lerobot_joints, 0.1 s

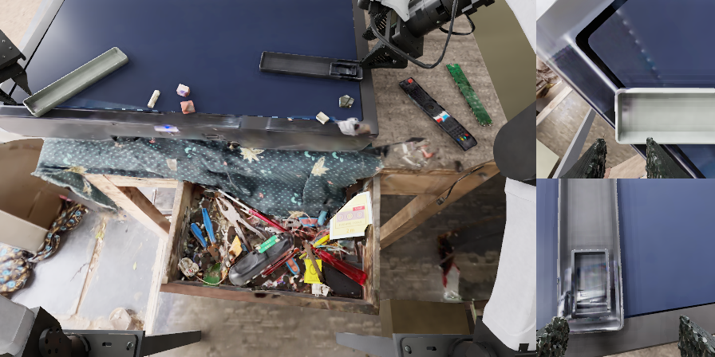R joints 4 139 141 -76 -33 -72, 516 -180 153, 20 56 -80, 98 -19 11, 68. L joints 15 114 110 -77 -4 -31, 397 429 159, 13 12 -98, 71 -70 1, 27. Camera 53 2 552, 43 0 -90, 1 -100 0
{"right_j1.pos": 3.7, "right_j2.pos": 138.7, "right_j3.pos": 141.4, "right_j4.pos": -76.0, "right_j5.pos": -33.1, "right_j6.pos": -72.2, "right_grip.pos": 73, "left_j1.pos": 14.5, "left_j2.pos": 114.1, "left_j3.pos": 110.2, "left_j4.pos": -77.0, "left_j5.pos": -4.4, "left_j6.pos": -31.2, "left_grip.pos": 28}

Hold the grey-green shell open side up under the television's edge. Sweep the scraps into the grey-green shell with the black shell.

{"right_j1.pos": 4.2, "right_j2.pos": 140.1, "right_j3.pos": 143.8, "right_j4.pos": -81.6, "right_j5.pos": -35.6, "right_j6.pos": -75.4, "right_grip.pos": 72, "left_j1.pos": 14.6, "left_j2.pos": 114.9, "left_j3.pos": 111.3, "left_j4.pos": -78.7, "left_j5.pos": -5.0, "left_j6.pos": -31.7, "left_grip.pos": 27}
